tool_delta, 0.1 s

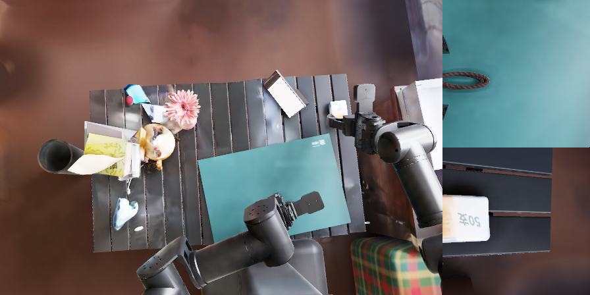R 392 1196 262, -4 91 41, 100 0 9, 78. L 188 1178 -26, 24 97 10, 37 1 -93, 49. Camera 1257, 0 99 13, 100 0 0

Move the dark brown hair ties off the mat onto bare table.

R496498500500499499499 L500500506500500500501
